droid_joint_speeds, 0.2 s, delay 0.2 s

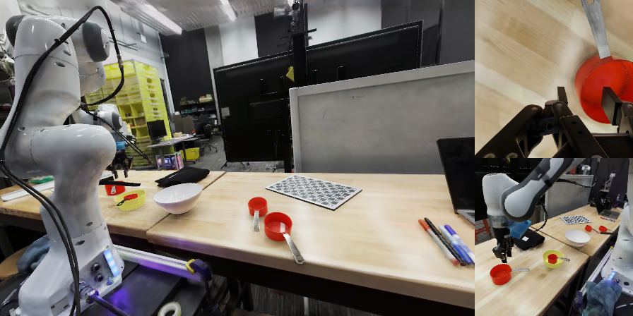R joints 24 16 17 -121 -3 136 13, 430 384 87, -4 4 -100, -49 87 5, 42. Camera -275 -558 339, 90 38 -23, 36 -92 -13

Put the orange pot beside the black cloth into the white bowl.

[0.02, 0.06, -0.02, -0.01, -0.02, 0.07, 0.02, 0.52]
